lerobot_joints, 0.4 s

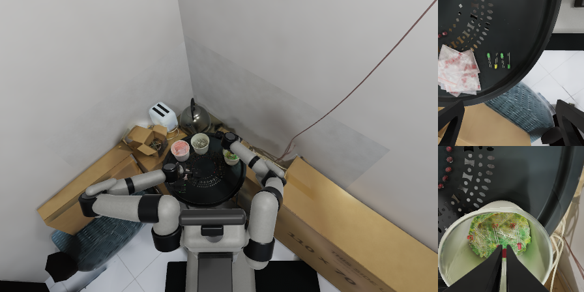R joints -38 16 -46 -86 -28 75 -67, 521 -72 90, 9 7 -99, 86 -51 4, 4. L joints -54 73 -75 -142 -7 59 -57, 299 186 164, 0 1 -100, -100 -2 0, 89. Camera -172 -37 1305, 51 3 -86, 1 -100 -2
{"right_j1.pos": -37.8, "right_j2.pos": 15.5, "right_j3.pos": -45.8, "right_j4.pos": -86.3, "right_j5.pos": -28.0, "right_j6.pos": 75.5, "right_j7.pos": -67.0, "right_grip.pos": 5, "left_j1.pos": -54.3, "left_j2.pos": 73.4, "left_j3.pos": -74.9, "left_j4.pos": -142.0, "left_j5.pos": -6.8, "left_j6.pos": 58.7, "left_j7.pos": -57.2, "left_grip.pos": 99}

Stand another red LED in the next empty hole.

{"right_j1.pos": -29.9, "right_j2.pos": 22.7, "right_j3.pos": -39.7, "right_j4.pos": -109.2, "right_j5.pos": -25.5, "right_j6.pos": 81.3, "right_j7.pos": -62.7, "right_grip.pos": 3, "left_j1.pos": -54.3, "left_j2.pos": 73.4, "left_j3.pos": -74.9, "left_j4.pos": -142.0, "left_j5.pos": -6.8, "left_j6.pos": 58.7, "left_j7.pos": -57.2, "left_grip.pos": 99}
